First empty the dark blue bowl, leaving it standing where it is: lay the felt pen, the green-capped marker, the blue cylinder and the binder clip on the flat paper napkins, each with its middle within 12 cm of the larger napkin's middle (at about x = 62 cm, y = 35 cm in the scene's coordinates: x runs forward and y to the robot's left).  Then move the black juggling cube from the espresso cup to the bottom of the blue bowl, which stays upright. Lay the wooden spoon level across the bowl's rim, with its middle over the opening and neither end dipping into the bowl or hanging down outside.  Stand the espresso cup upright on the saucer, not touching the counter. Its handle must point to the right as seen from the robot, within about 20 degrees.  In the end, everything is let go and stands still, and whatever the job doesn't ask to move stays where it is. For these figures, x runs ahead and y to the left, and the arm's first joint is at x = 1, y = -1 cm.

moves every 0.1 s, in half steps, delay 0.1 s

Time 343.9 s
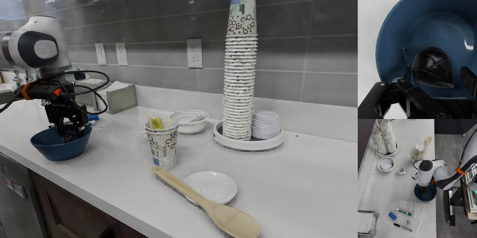C519 R410574427500600500406500534071e381442332

R502474501
R502446501
R528410479498490501500
R552382454498482501500
R592388419498468501474
R620408391498460499474
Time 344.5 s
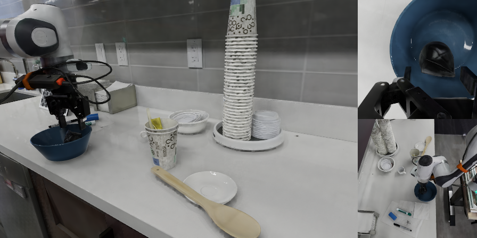C519 R414565425500600501405500531069e377440328

R635432374498454501477
R635450366497450503487
R630460367497450503500
R627462370499448504500
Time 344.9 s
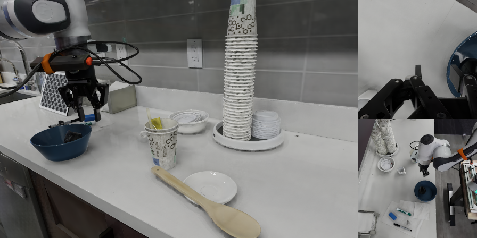C519 R436555409502600500401502511045e371438321

R624464374499448504500
R626464376498448506500
R629468379498448506500
R635474383498446506500
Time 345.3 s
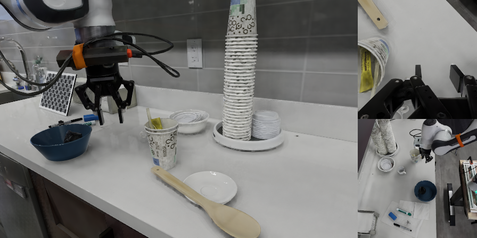C519 R457551390502600500401502488045e373438318

R638488384499446504500
R642502385497446505500
R646520388497446505500
R647532390497446505500
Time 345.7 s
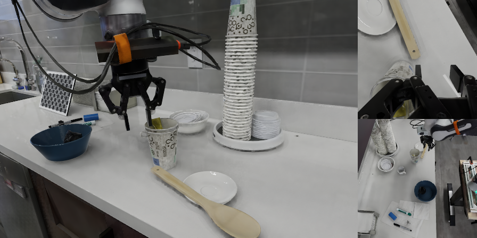C519 R477548372503600501406503465045e379439316

R643550397498448506500
R640562402498448506500
R610572430498458506500
R585578454499468504500
